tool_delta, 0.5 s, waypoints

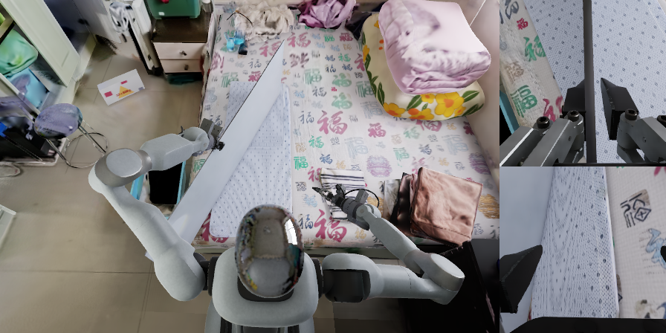R 324 1287 579, -54 56 62, 65 75 -11, 98. L -145 1099 741, 26 83 49, 89 -2 -45, 14. Camera 1620, -1 87 49, 100 1 0

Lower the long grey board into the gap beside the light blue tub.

R500500500500500500499 L574501549501499501501
